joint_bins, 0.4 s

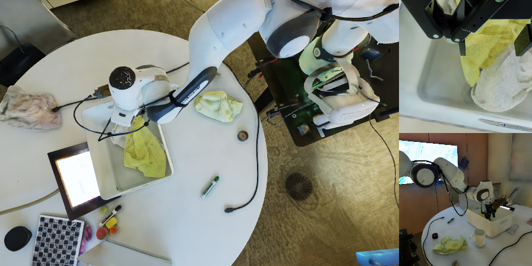R joints -4 68 5 -58 -6 140 -100, 829 -18 122, 23 -1 -97, 96 19 23, 65. Camera 631 281 949, -6 -18 -98, -95 32 0

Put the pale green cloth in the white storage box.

125 110 132 110 128 125 120 187
